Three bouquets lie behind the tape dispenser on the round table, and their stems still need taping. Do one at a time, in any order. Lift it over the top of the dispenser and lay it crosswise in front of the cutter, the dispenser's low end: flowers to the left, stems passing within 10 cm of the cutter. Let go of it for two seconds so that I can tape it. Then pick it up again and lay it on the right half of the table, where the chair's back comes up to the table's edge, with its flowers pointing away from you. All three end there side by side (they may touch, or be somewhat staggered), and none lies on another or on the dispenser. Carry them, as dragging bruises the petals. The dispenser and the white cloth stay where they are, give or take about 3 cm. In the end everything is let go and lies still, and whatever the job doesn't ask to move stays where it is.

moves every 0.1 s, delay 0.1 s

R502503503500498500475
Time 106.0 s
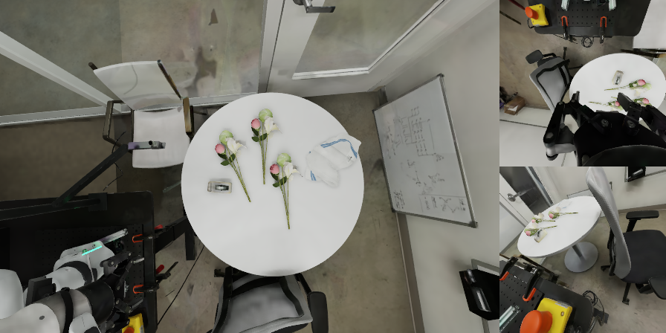C587 R435626187517598489491513599088e310546160

R504507506500496500475
R509516513501491501479
R514523520501486501489
R519531526501482502500
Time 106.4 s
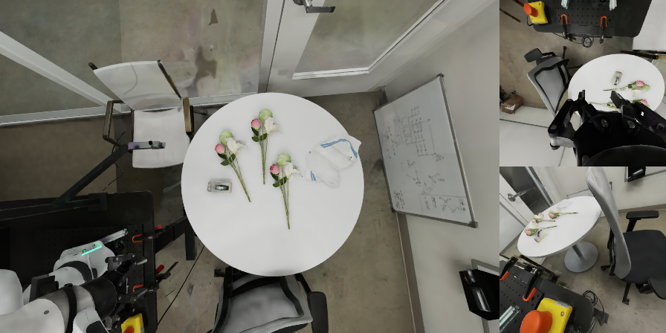C587 R436628189517598490487513598063e312545160

R521535529501479502500
R520531526501481502500
R520532527501481502500
R521532528501480502500
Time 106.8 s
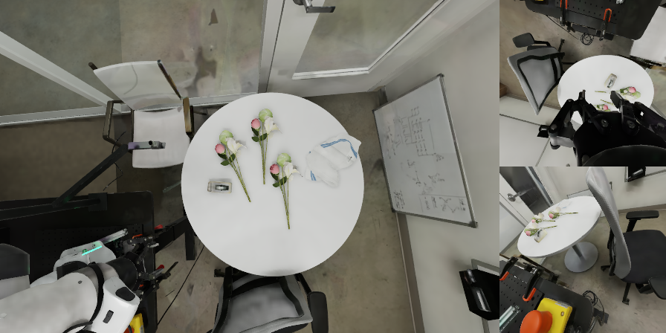C587 R440637196517598493469512594062e322540160

R520528525501482502500
R521529527501481502500
R524529528501480502500
R523525526501482502500
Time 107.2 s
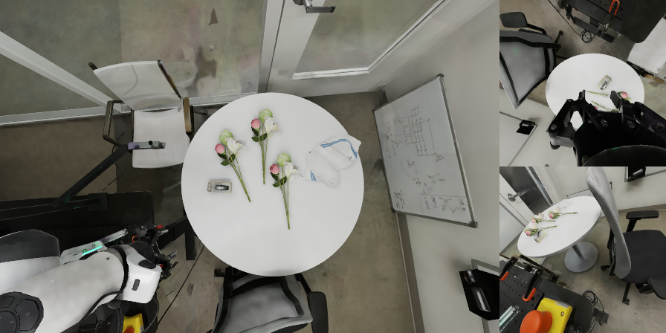C587 R444646204516599497452510587062e333536162

R525527527501481502500
R527529528500480502500
R525527525500482502500
R526529527500481502500
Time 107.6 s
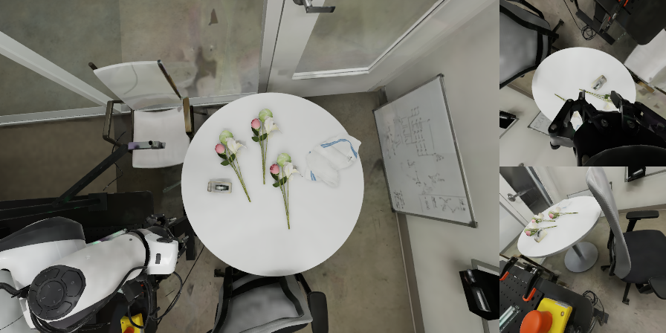C587 R448655211514599500437509577062e346534165

R527531528500480502500
R526527526500482501500
R527529527500481501500
R528531528500480501500
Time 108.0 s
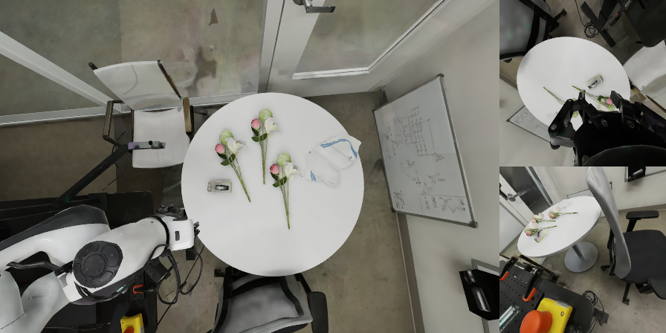C587 R453664219511599502424507564062e360535169

R526528526500482501500
R527530527500481501500
R528531529500480501500
R526528527500482501500
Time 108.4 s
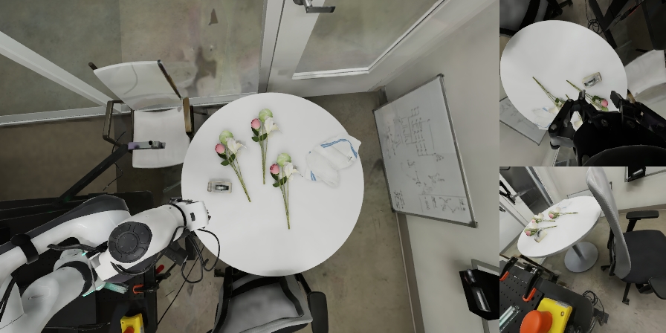C587 R458672226508600503413506549063e373538173

R527530529499481501500
R527532531499480501500
R525528529500482500500
R526530530500481500500
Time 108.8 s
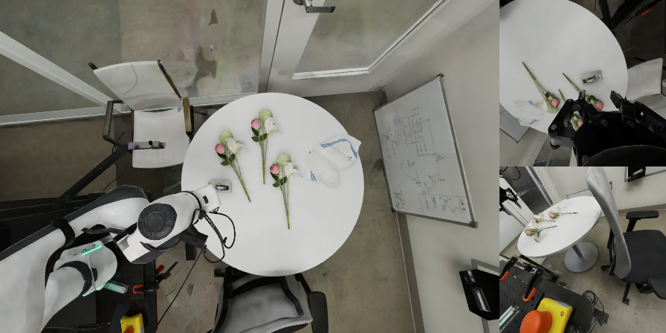C587 R462681233505600503406504533063e385543177

R527532531500480500500
R526528528500482500500
R526530530500481500500
R527532532500480500500
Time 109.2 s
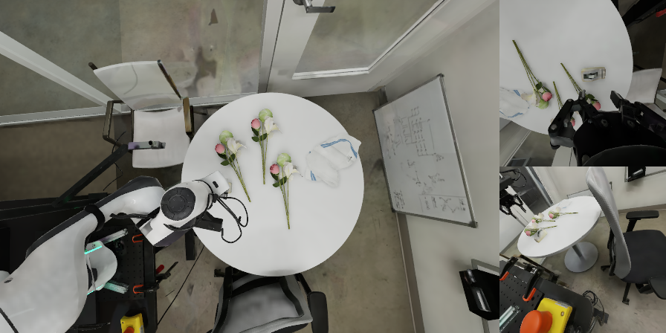C587 R467690240503600503401503515063e396549182

R525528529500482500500
R526530530499481501500
R526531531499480501500
R524528527498482501500
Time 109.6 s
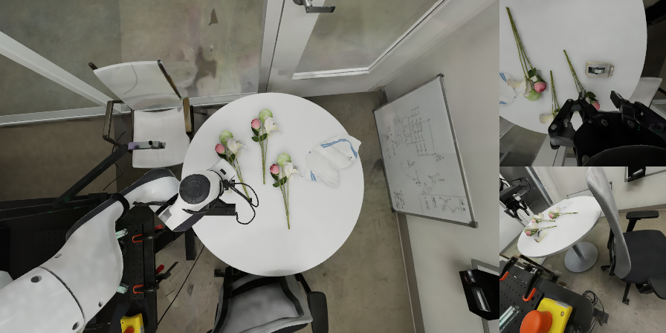C587 R472699247502600504400502497063e405558186

R525529528498481501500
R525530528497480501500
R522524524498484500500
R521524523498485500500
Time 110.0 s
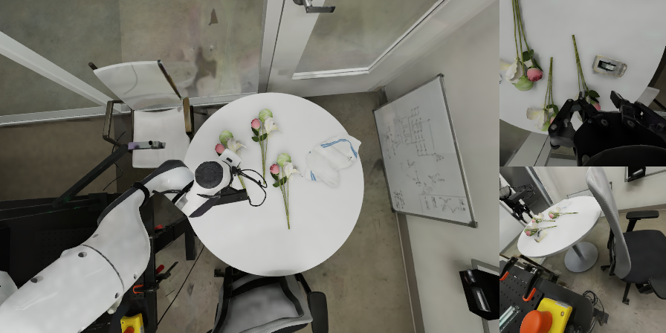C587 R477707255501600502402501479063e412567190

R520522520498486500500
R518518517498487500500
R516517515498490500500
R514515512498492500500
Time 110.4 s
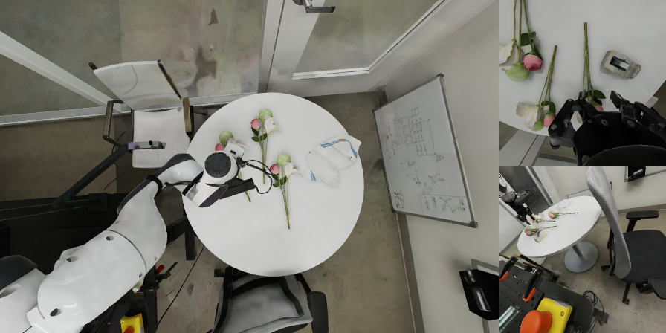C587 R480714260500600501406500467063e416575193

R512513510499493500500
R511510507499494500500
R510508505499496500500
R508507503499497500500
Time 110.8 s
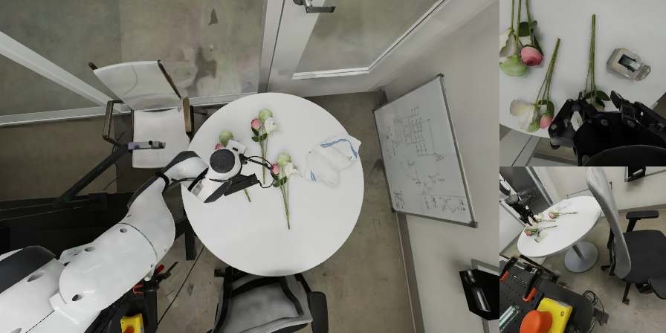C587 R482718262500600501408500462063e418580195

R507507503
R506508503
R506505503
R506502502
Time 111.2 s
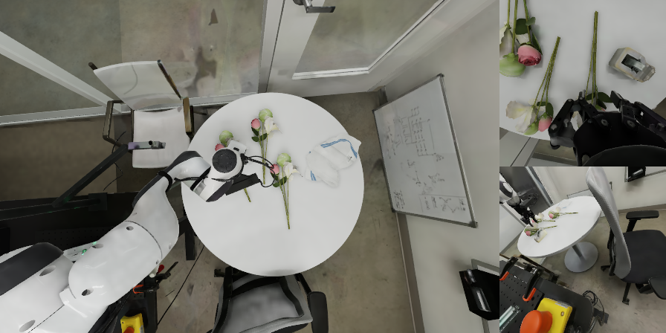C587 R482721263499600501408499461063e419583195

R506500502
R506498501
R506498501
R506498501
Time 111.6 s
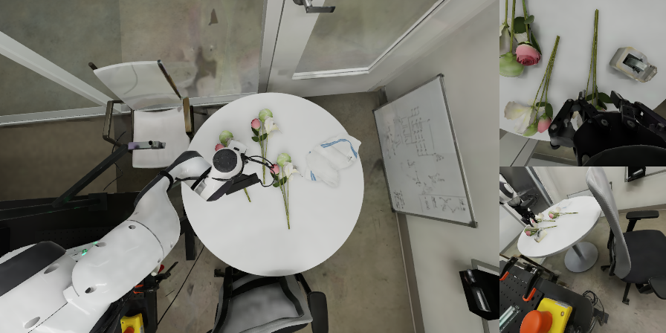C587 R483722263499600501408500461063e420584196

R504499501
R503499501
hold
hold
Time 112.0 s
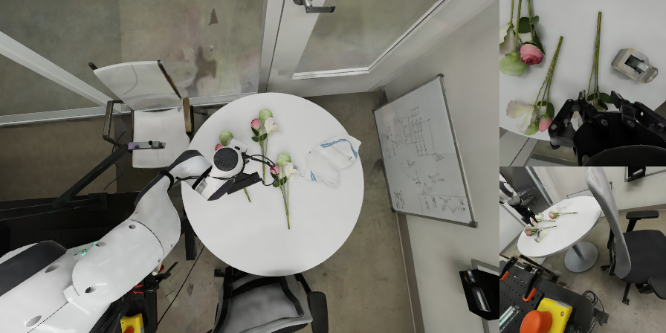C587 R484721263500600500408500460063e420584196

hold
hold
hold
R502513500
R504523501
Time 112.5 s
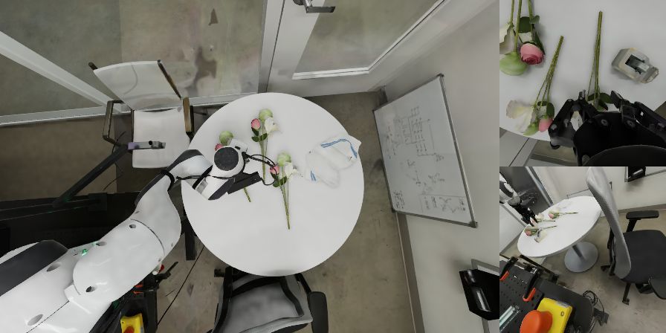C587 R484722263500600500409500460063e420586196

R505527502
R506529502
R506526503
R507522503
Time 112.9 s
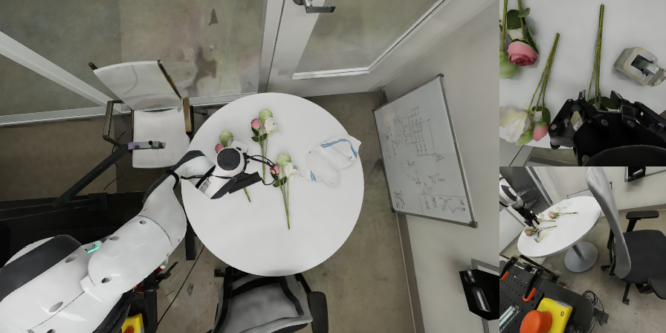C587 R484729263498600499409498460063e421590197

R507517503
R506513503
R505511502
R504510502
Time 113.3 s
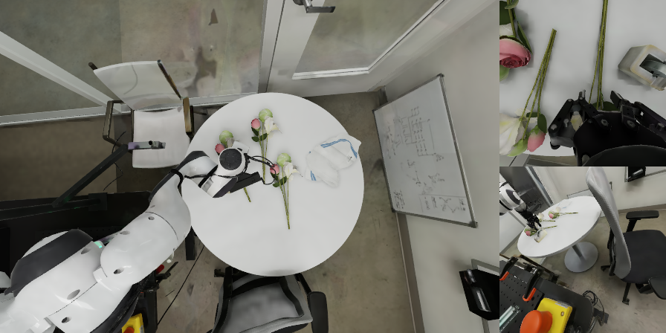C587 R484734263497600499409497460063e422594198

R504508502501499497500
R503508501501499497500
R502508501502500497500
R503506501502500498500
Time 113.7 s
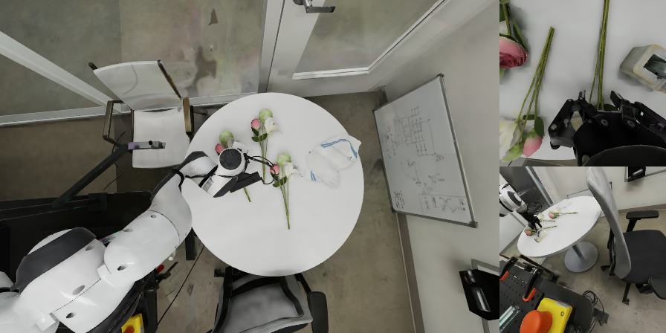C587 R484736263498600498409497459063e423596199

R503505501
R504503501
R504501501502500498500
R504501501502500498500
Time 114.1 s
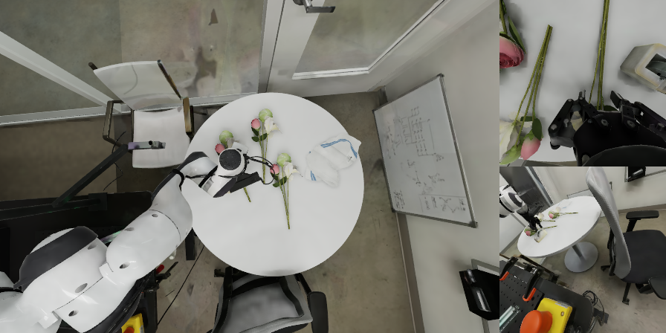C587 R483737263498600498409497459063e423597199

R504501501502500498500
R503501501
hold
hold
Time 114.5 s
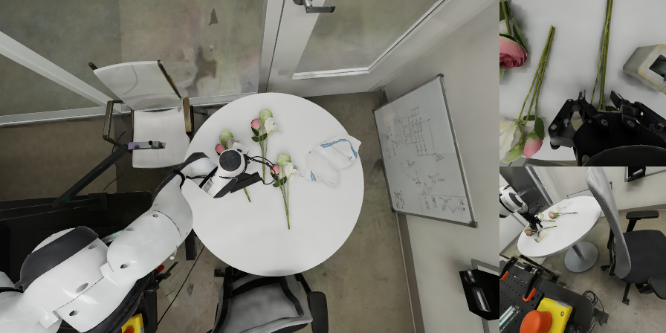C587 R485737263499600500409499459063e423597199

hold
hold
R498499499
R498499499
R498499499
R498499499
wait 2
R500498499
R500498499
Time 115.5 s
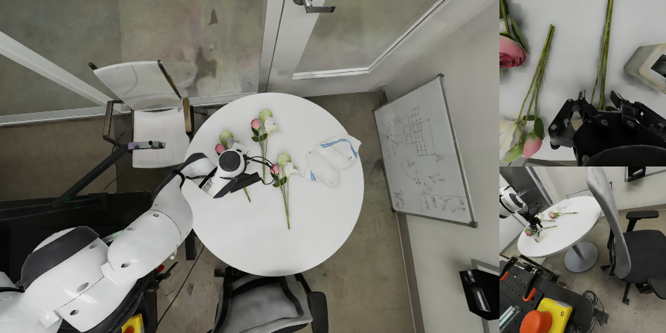C587 R484738263499600500409499459063e423597199

R500498500500501500460
R500498500500501500460
R500498500500501500460
R499498500500501500460
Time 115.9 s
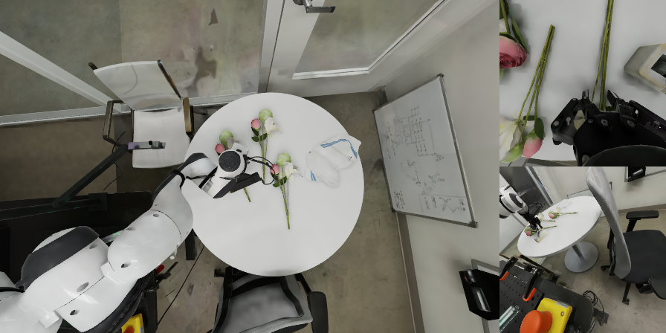C587 R484738263499600500409500459044e423597199

R499498500500501500461
R499498500500501500468
R499498500500501500468
R499499500500501500468
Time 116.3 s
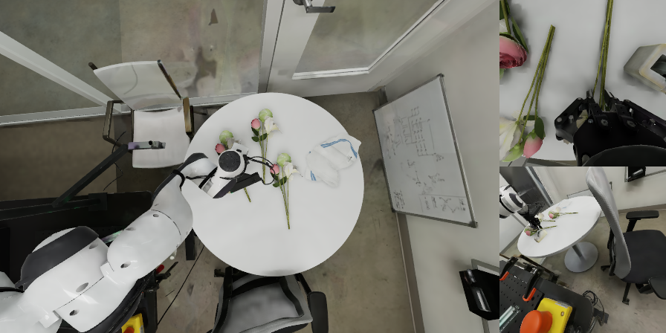C587 R484738263500600500409500459032e423597199

hold
hold
hold
hold
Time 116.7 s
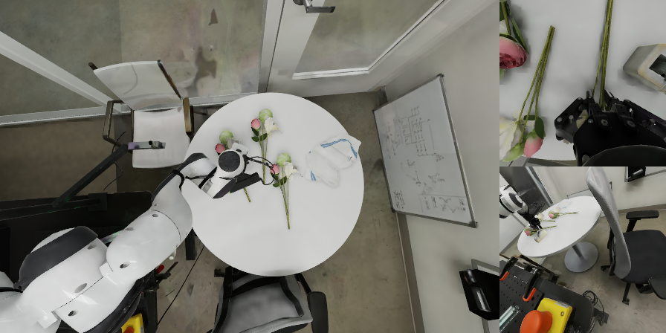C587 R484738263500600500409500459031e423596199

R499493499
R498486498
R497469497
R496455496
R496444496
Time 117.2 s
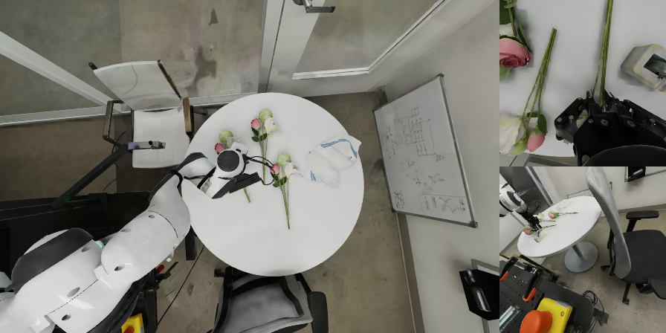C587 R484733263500600500409501460031e422593198

R494437495
R492454494
R491472494499499503490
R491490494499499503490
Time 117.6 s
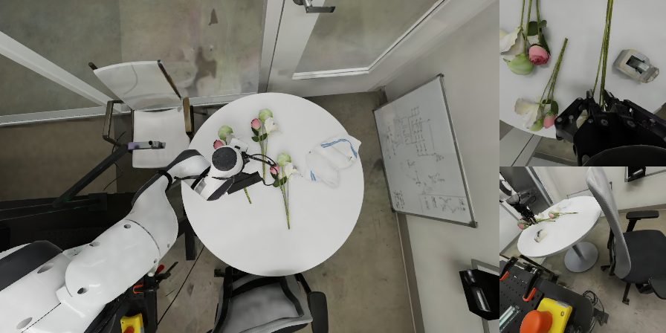C587 R485717264503600501408503460031e419582196

R492500495499499503490
R494503497499499503490
R496501499500499503490
hold
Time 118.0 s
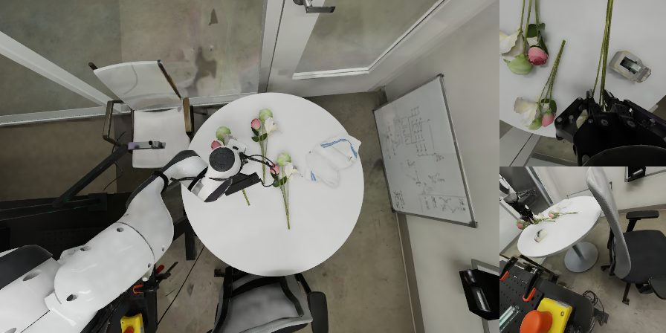C587 R483716262501600500408501460031e418579195

hold
hold
R503501501
R503501501
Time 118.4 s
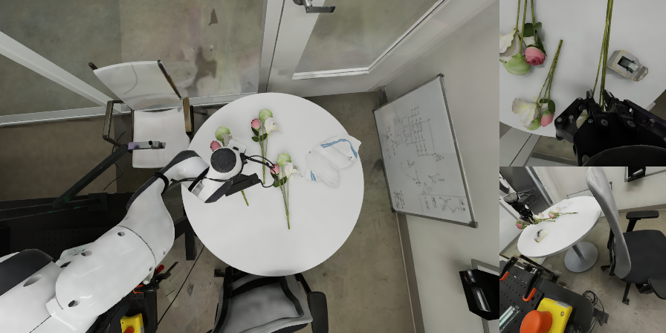C587 R482716262499600500408500460031e418579194

R503501501
R503501501
R503502501
R502502501
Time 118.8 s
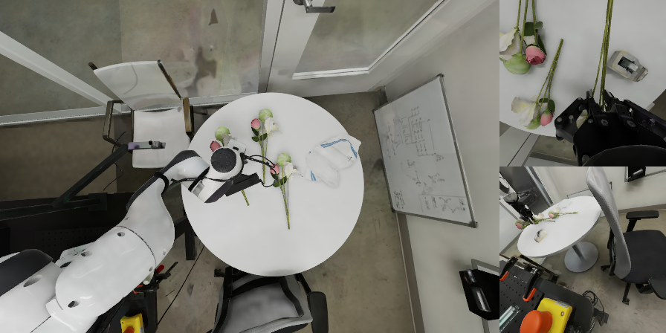C587 R483716262499600500409500459031e418579194

R502502501
R501503501
R501502501
R500502501
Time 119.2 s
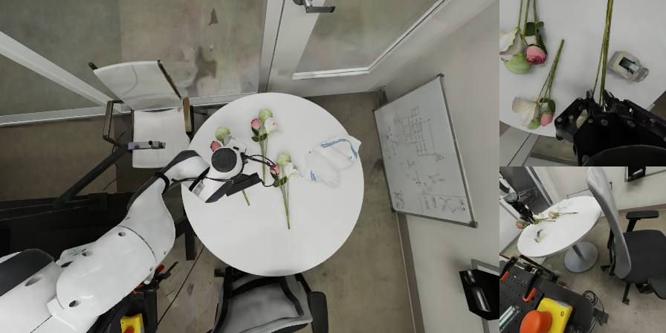C587 R483716262500600500409500459031e418580194

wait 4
R496498496500502500490
R493497491500503500490
R483494480500506500490
R474492468500509500490
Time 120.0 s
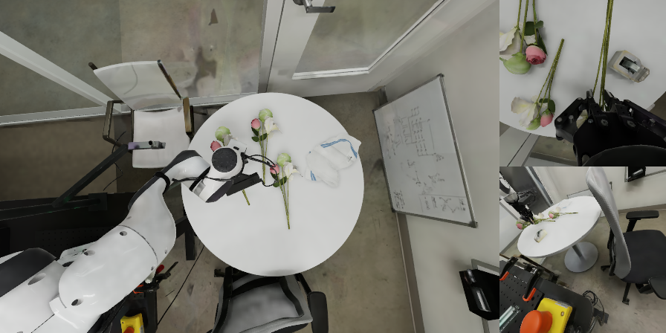C587 R483717262499600500409499459031e419580194

R475489469500509499490
R471485464500510498490
R468482461500511498490
R464481456500512498490
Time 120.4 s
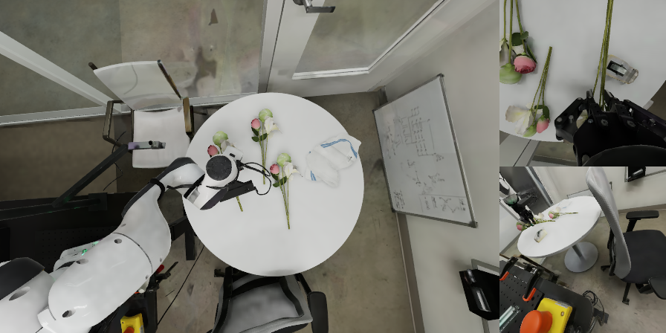C587 R477717255498600500406498466031e417575191

R470482464500509498490
R466483467501510498490
R461485470501511498490
R457487471501512498490
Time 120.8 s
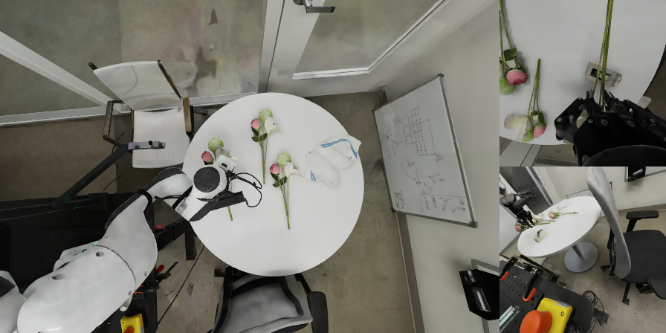C587 R469715247498600499404498473031e413568188

R452489475501513498490
R449490480501513498490
R447490485500514497490
R447495489500513497490
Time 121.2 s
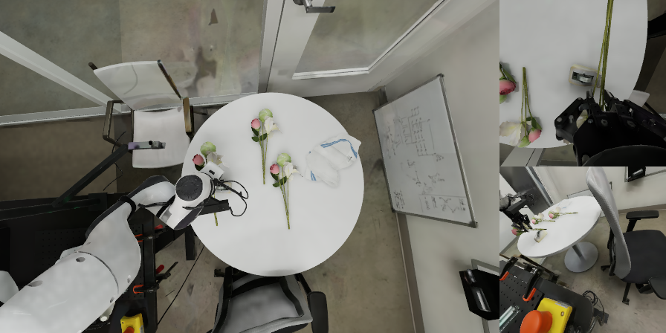C587 R457715243497600500401497483031e409562187

R448500492500513497490
R456501492500511497490
R464512492501510497490
R472520491501509497490
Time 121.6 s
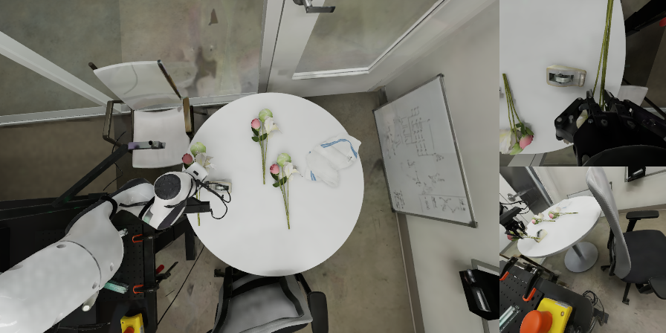C587 R442718243497600499400497493031e404560192

R482518491501507497490
R490524493501505498490
R497526495501504498490
R500527496502503498490
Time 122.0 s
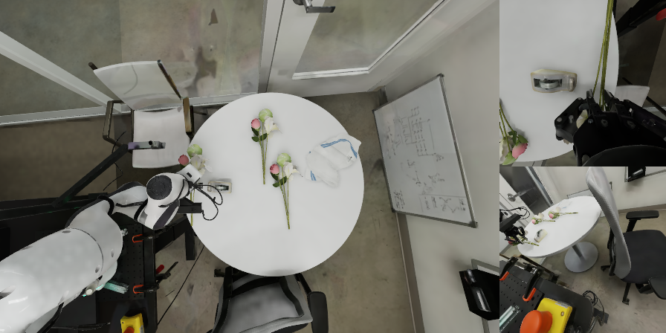C587 R436724241498600498400498497031e404562196

R503521498502503498490
R504518500502503498490
R505515500501503498490
R505513500501503498490
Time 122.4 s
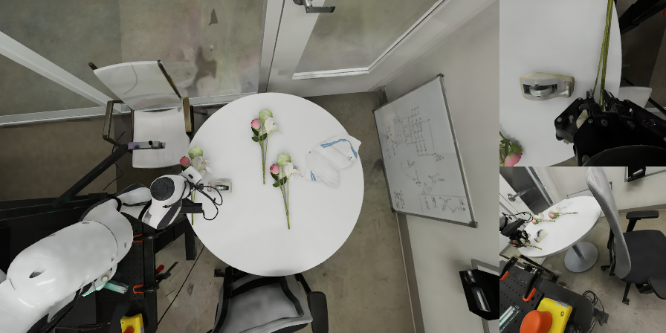C587 R435730240498600499400498498031e406567199

R504512500501502498490
R504509500502502497490
R504508499502502497490
R504508499501503498490
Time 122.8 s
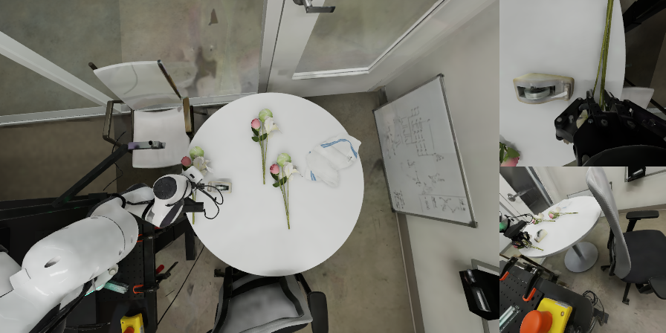C587 R435734241498600499400498498031e407570201

R504509499501503498490
R504508499501503498490
R504505499501502498490
R504503499501502498490
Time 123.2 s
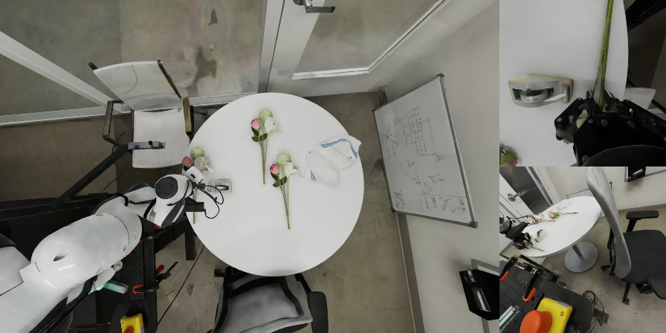C587 R435736241498600499400498498031e408572202

R504500499502502498490
R504499499502502497490
R504499498502502498490
R502499497
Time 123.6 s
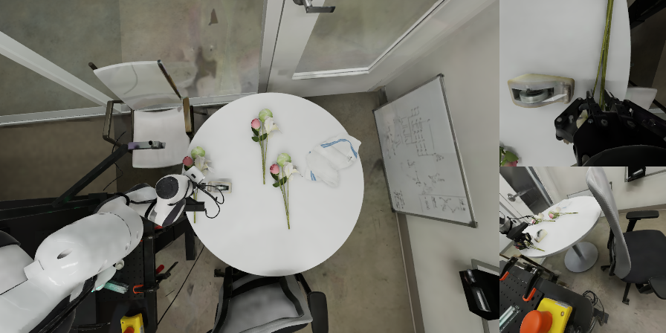C587 R436737241499600499400499498031e409573203

R499499497
R498499498
R497499498
R498499499
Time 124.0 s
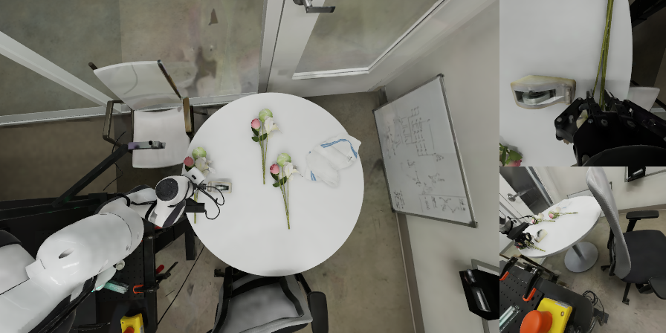C587 R437737241499600500400499500031e409573203

R499498499
hold
R500498500
R500498500
R500498500
R500498500
R500498500
R500498500
R500498500
R500498500499500499530
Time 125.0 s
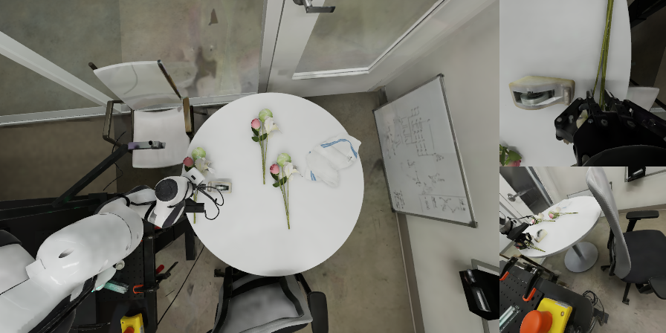C587 R436737240499600500400499500031e408573203

R500497499499500499530
R500497499499500500530
R499496499500500500521
R500490498500501500512
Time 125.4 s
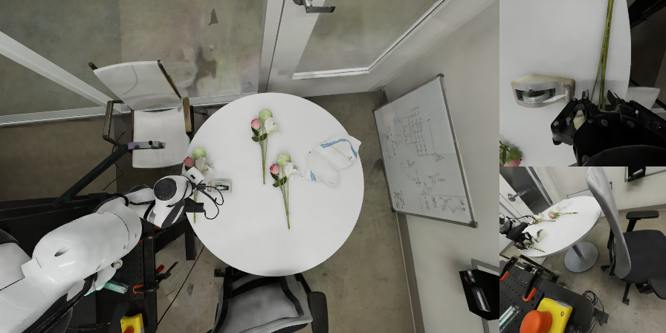C587 R436736241500600500400500499054e407572203

R499485497
R499470497
R498458496
R497465495
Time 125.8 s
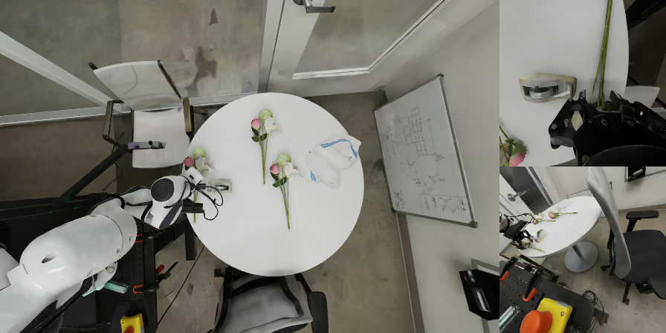C587 R437732241502600501400502500061e406569202

R497475494
R496488494498501503500
R496497495498500503500
R496502497499500503500
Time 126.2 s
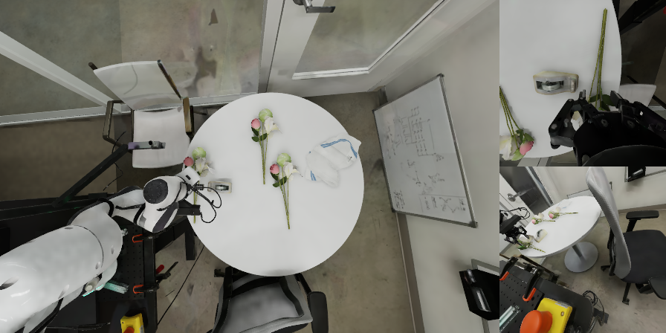C587 R437724241502600501400502500061e403562198

R497503498
R499502498
R500502499
hold
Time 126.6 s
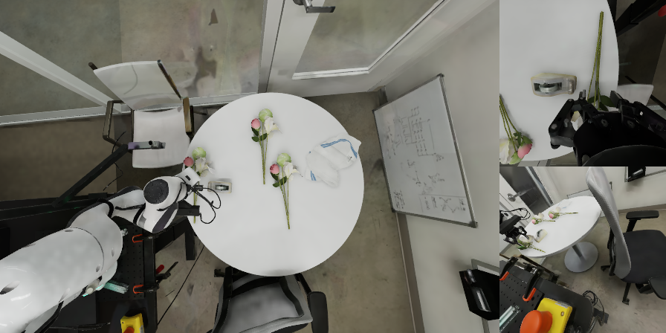C587 R436724240500600500400500501061e403562197

R501501501
R501501502
R501501502
R501501502
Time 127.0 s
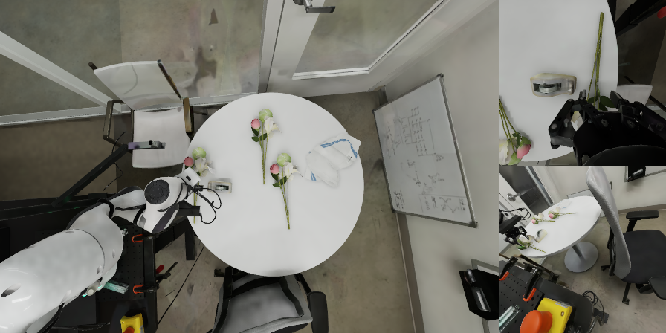C587 R436724240500600500400500500061e403562196

R502501501
R502501501
R501502501
R501502501
